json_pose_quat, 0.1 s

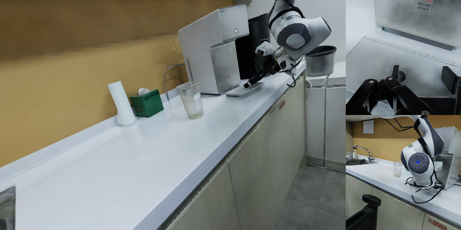R 583 -384 33, 84 6 -54, 10 -99 6, 61. Camera 193 442 254, 74 -59 -31, -67 -70 -26
{"arm": {"position": [0.583, -0.384, 0.033], "rotation": [0.001, 0.876, 0.060, 0.479], "gripper": 0.061}}

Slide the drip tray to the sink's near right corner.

{"arm": {"position": [0.582, -0.384, 0.025], "rotation": [-0.016, 0.877, 0.051, 0.477], "gripper": 0.062}}
